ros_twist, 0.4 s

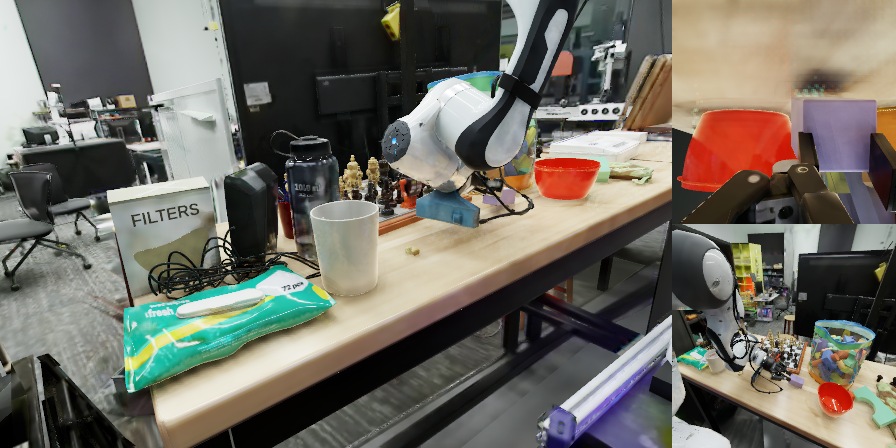R 437 -104 46, 8 -89 -45, 99 10 -1, 32. Camera -64 609 271, 81 -49 -32, -54 -84 -8

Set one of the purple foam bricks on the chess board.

twist: {linear: {x: 0.001, y: 0.000, z: 0.000}, angular: {x: -0.01, y: 0.01, z: 0.00}}
gripper: {position: 0.000}
